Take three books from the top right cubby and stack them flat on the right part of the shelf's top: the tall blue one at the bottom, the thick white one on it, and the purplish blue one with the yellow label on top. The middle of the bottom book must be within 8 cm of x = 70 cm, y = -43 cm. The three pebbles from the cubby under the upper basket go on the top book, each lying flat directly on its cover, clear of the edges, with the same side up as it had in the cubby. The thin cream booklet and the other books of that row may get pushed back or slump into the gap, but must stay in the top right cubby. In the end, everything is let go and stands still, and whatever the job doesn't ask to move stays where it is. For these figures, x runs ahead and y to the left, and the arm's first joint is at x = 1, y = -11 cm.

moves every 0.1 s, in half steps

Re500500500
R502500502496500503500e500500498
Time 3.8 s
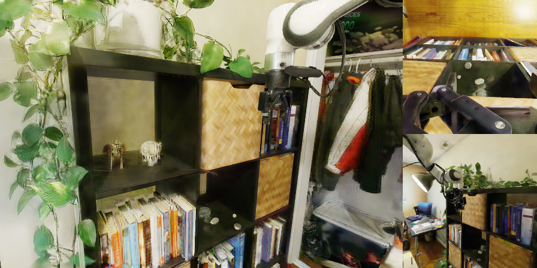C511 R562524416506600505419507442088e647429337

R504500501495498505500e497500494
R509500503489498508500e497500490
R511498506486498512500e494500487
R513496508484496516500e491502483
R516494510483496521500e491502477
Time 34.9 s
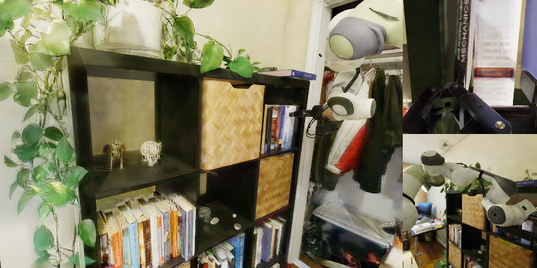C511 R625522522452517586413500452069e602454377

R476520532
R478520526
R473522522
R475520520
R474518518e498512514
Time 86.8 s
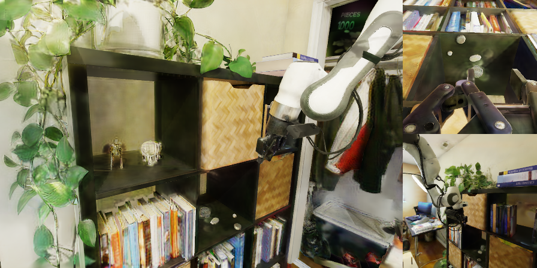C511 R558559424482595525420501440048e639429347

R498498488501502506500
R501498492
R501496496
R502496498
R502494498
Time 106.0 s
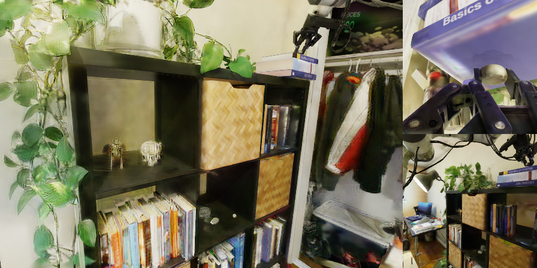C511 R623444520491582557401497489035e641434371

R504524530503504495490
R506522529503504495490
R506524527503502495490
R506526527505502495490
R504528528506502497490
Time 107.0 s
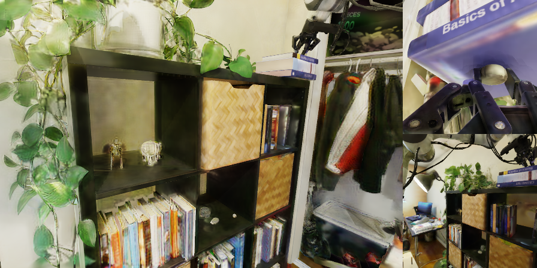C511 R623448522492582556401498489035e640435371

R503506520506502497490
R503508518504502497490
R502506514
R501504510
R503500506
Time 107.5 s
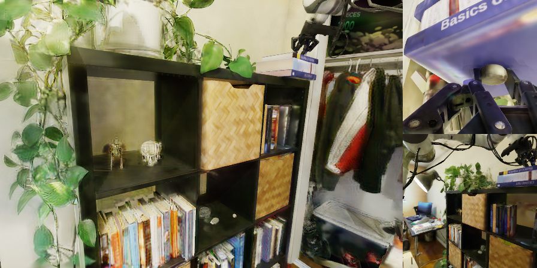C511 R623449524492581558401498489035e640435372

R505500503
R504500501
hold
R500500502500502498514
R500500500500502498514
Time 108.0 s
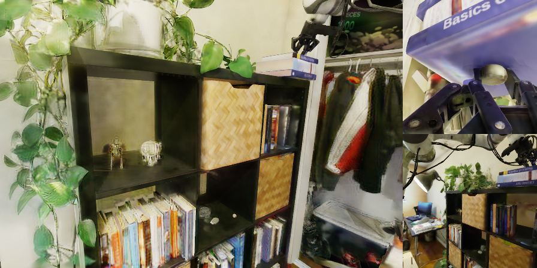C511 R624449524493581558401499489038e640435372

R500500500500502500514
R498498500500502500507
R498496500
R498496500
R497470494
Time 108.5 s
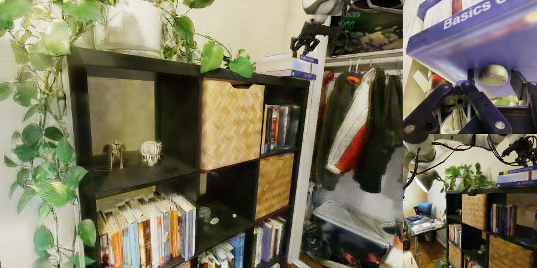C511 R624449524494581558401500490049e640435372

R499446490
R500440462
R500444435
R501464437
R498480415
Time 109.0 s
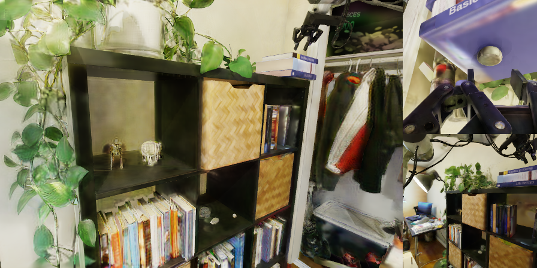C511 R624439520496580560400501491049e641434369

R495496400494496503500
R494508382493496505500
R493514398493494505500
R492520390493494507500
R491526386493494505500
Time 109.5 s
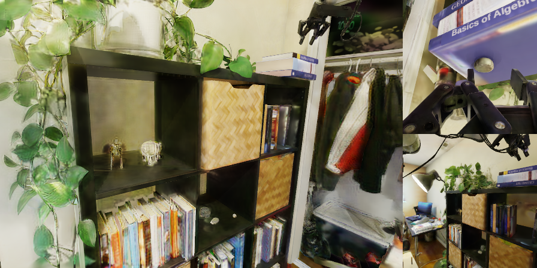C511 R624436507497580560400502492049e648430358

R489530382495494505500
R480542378492492503500
R475552376492490503500
R475556388492488503500
R471570399492488503500
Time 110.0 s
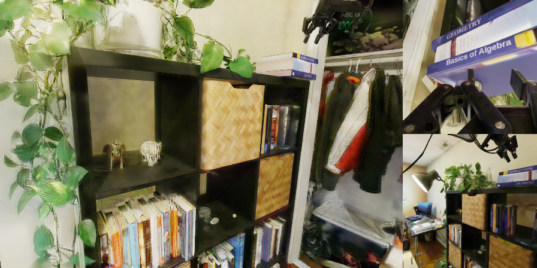C511 R622439491496581558400502490049e657429345

R466582406492486503500
R463586416494488503500
R457592426494486503500
R455594432494486503500
R452598436494484503500
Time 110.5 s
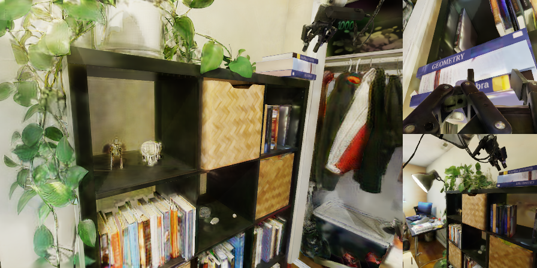C511 R615452479493584554401502485049e663430336

R464576449496488503500
R464576449496488503500
R462578447496488503500
R457586442496486503500
R464572451496488503500
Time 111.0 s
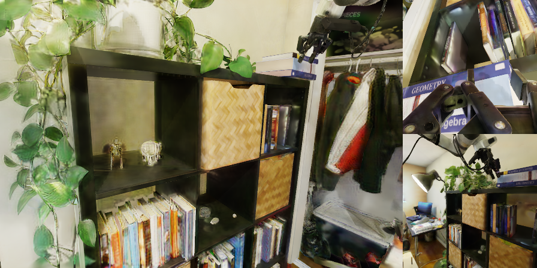C511 R609464473491585552402502480049e666431333

R464574449496488503500
R464576447496488503500
R457586442496486503500
R464570451496488503500
R464574449496488503489
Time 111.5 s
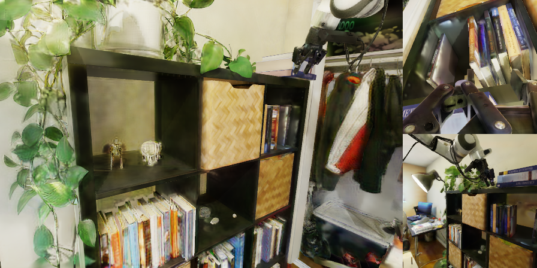C511 R602476467490587549403503475047e668431331

R464576447496488503489
R459584441496488503492
R466570450496490503500
R464572449496490503500
R464574447496488503500
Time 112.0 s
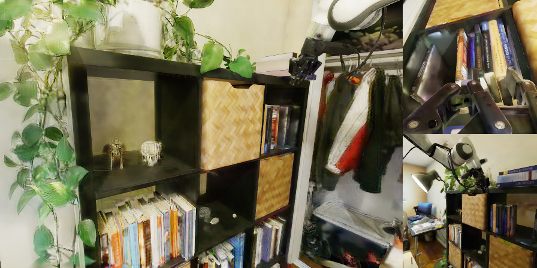C511 R596488461488588546405503470038e669432330

R457584442494486503500
R466568448496488503500
R466570448496490503500
R464572447496490503500
R459582441494488503500
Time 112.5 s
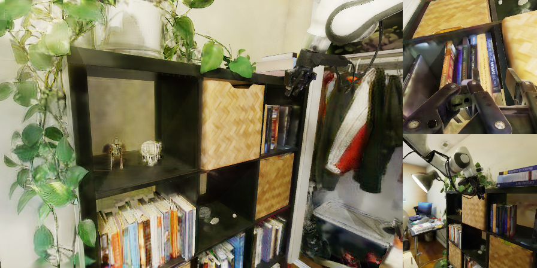C511 R590499455487589543406503465038e669432331

R466568450494490503500
R466570450494490503500
R462574451496490503500
R456586448494488503500
R465572455496490501500
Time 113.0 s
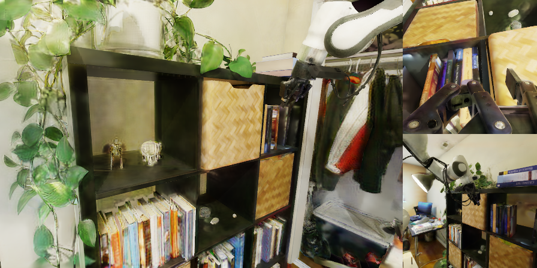C511 R584511448485590540408502460038e669432332

R463574455494490501500
R463576453494490501500
R456584448494488501500
R465570457494490501500
R465572455494490501500
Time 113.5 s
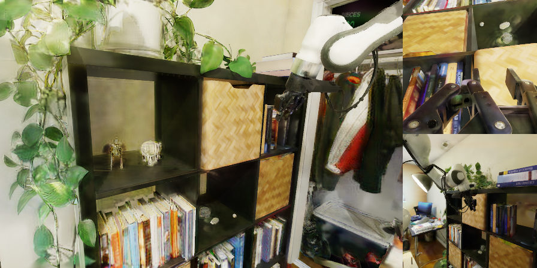C511 R577523442484592537411502455038e666430336

R463574453494490501500
R458584448494490501500
R467570454496492503500
R467572454494492501500
R465576453494490501500
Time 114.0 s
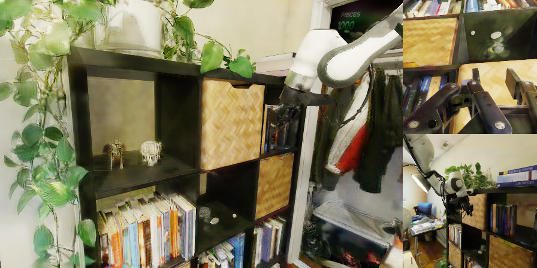C511 R571534436483593534413502450038e661429340

R460582447494490501500
R467568456494492501500
R467570456494492501500
R469566458494492501500
R469566456494492501500
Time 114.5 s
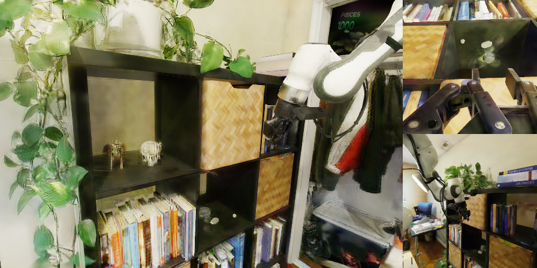C511 R564546430482594530416501446038e653429345

R473562457494492501500
R481550464496494501500
R483540470
R488534472
R488530473496496503500
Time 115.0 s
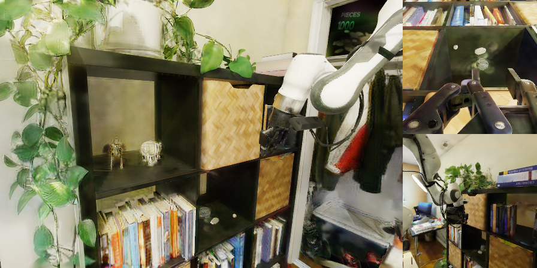C511 R561553427482594528417501444038e648429348

R490528473
R492526475
R494524475
R494524475496498503500
R494522477
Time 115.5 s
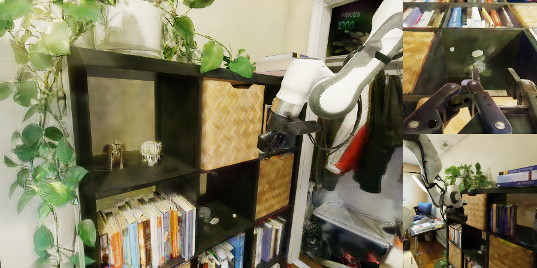C511 R559556425482594527418501442038e645429350

R497518478
R499512480
R501508482
R501506482
R502506484
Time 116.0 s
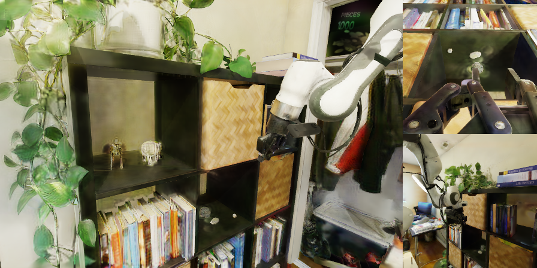C511 R558558424481594527419500442038e644429351

R504504487
R505500493
R504498497
R504496499
R502494500
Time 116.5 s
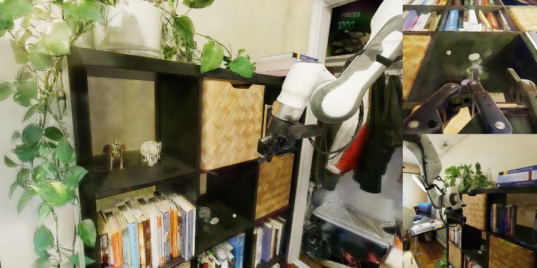C511 R559559423481595526419499442038e644429351

R502494500
R500496500
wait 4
R500506502e494500503
R495516505498506498500e480502513
R487536510493514497500e457506527
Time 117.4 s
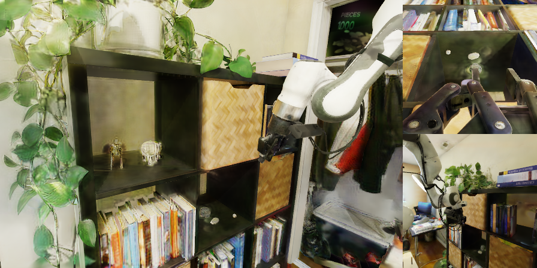C511 R559559422480595526417498444038e642430352

R477560520491524497500e426514543
R464586530491534495500e389524559
R454612543491542493500e355540570
R445638551493548493500e327558576
R444660559499552490500e304578572
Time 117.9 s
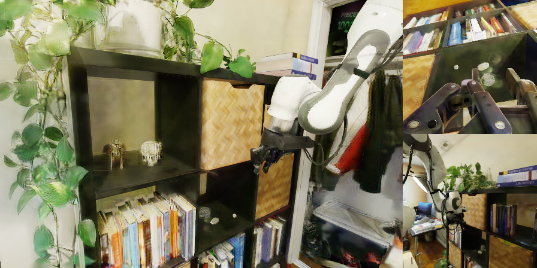C511 R556572425488597523407497463038e629433358

R447676567504556489500e289602562
R454688574510558486500e283626549
R461694577516556487500e286648530
R465696580523552489500e294668513
R469692579529548492500e309684494
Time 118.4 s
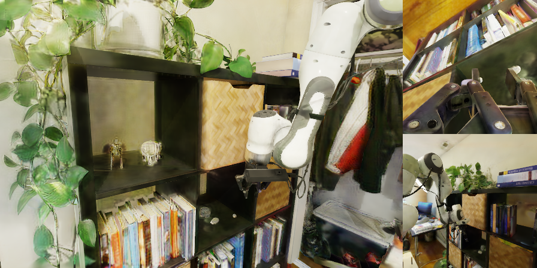C511 R552601433504596528400504498038e598451364

R473684579533542493500e329694479
R477672574538536494500e351698466
R478656570538528498500e376696458
R477640564536522501500e400688454
R480624556535514503500e424674455
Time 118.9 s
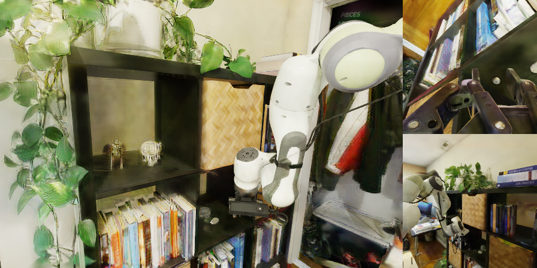C511 R550627443514589544402505521038e575479358

R481606547529510504500e443654460
R483586537525506502500e461628469
R488566528516502502500e475596480
R491546520510500502500e486566490
R496532515506498501500
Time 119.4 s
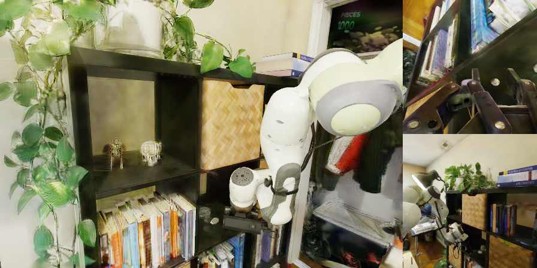C511 R548637448515583554403500525038e569496353

R499524510
R501522506
R502522502
R504524499
R504524499
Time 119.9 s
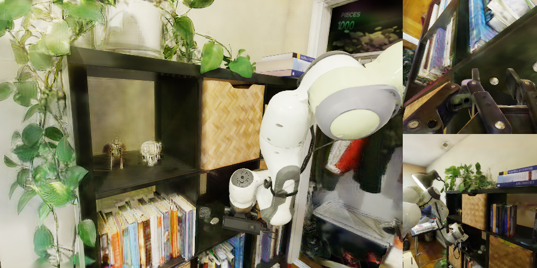C511 R548638449514582555403500525038e569497352

R504518499
R500512500
hold
hold
R498496498
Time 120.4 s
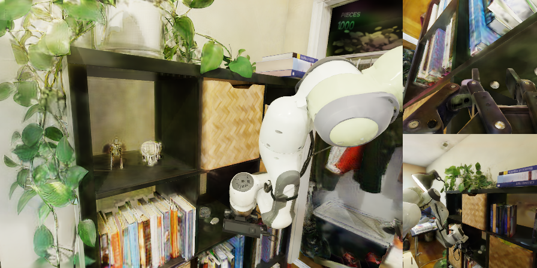C511 R548640449514582555403500525038e568500352

R502496498
R504496497
R504496497
R504496499
R504496499
R504496499
R504496499
R502496500
R502496498
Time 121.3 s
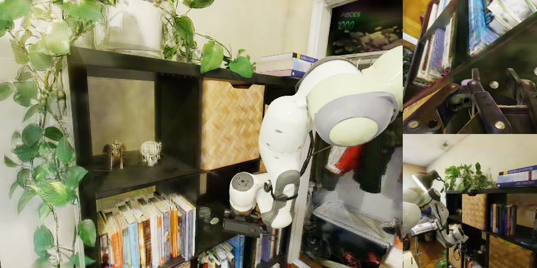C511 R547640449514582555403500525038e568500353

R502496498
R503498495
R503500495
R503500495
R501502496
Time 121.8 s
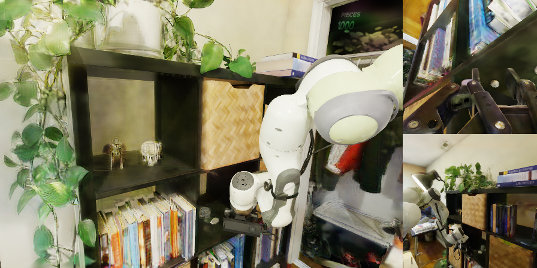C511 R548640449514582555403500525038e568500353

hold
R497508523504500499500
R497516549508498499500
R496524580512496496500
R491532604516494496500
R489536605518492495500
R488542609517492493500
